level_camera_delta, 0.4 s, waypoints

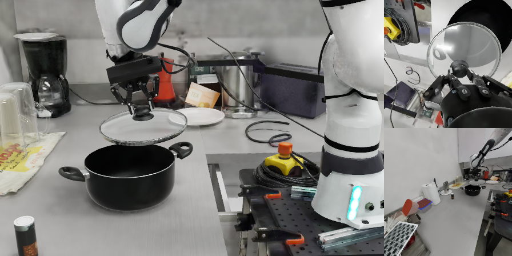R -137 354 1199, 17 95 25, -96 21 -16, 45. Camera 577, 0 32 95, 100 0 0

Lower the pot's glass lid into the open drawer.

R505484501503501503460
